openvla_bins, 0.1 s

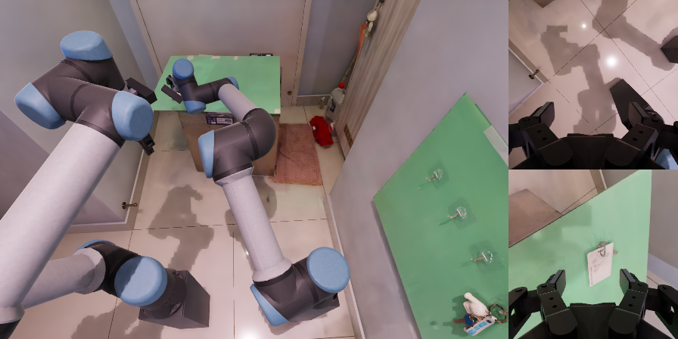R -351 -363 1208, -32 2 95, -79 -56 -25, 63. L -325 -72 721, -1 57 82, 79 51 -34, 85. Camera 847, -1 -57 -82

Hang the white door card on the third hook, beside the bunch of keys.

123 128 133 129 134 130 68 128 128 128 128 128 128 255
